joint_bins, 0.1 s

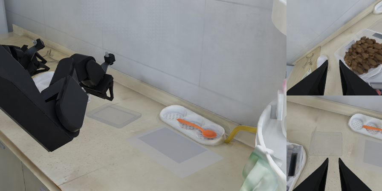R joints -34 10 54 -85 -25 -36 66, 513 -25 111, 57 13 -81, 26 -97 3, 27. L joints 2 -28 -30 115 -17 17 -56, 415 227 172, 90 18 -40, -10 -81 -58, 29. Camera -137 -1043 621, 57 72 -39, 79 -62 0

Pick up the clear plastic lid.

126 127 125 140 121 135 122 72 128 126 127 129 123 123 130 77
